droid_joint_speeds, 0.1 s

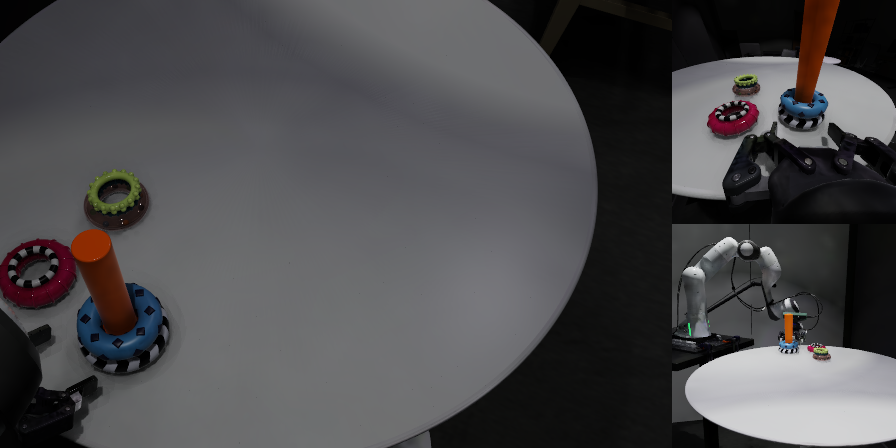R joints 37 49 -1 -106 -71 105 -24, 551 124 27, 39 -85 -35, -91 -42 1, 88. Camera -2 -7 938, 55 -19 -81, -34 -94 -1

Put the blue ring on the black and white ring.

[-0.01, 0.00, 0.00, 0.00, -0.01, 0.01, -0.02, 0.00]
